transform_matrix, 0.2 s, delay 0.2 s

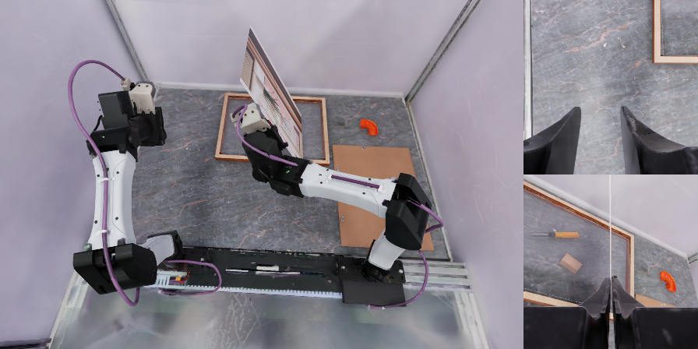R 330 21 284, 99 0 -14, 7 -86 50, 1. L 299 354 268, 76 0 -65, 1 -100 0, 37. Camera -166 33 910, 48 2 -88, 6 -100 1
right matrix: 0.117 0.071 0.991 0.330 0.508 -0.862 0.002 0.021 0.854 0.503 -0.137 0.284; gripper: 0.001
left matrix: 0.651 0.007 0.759 0.299 0.006 -1.000 0.004 0.354 0.759 0.002 -0.651 0.268; gripper: 0.037

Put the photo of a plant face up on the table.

right matrix: 0.102 0.275 0.956 0.259 0.954 -0.298 -0.016 0.022 0.280 0.914 -0.293 0.259; gripper: 0.000
left matrix: 0.652 0.008 0.758 0.299 0.008 -1.000 0.003 0.354 0.758 0.003 -0.652 0.268; gripper: 0.036
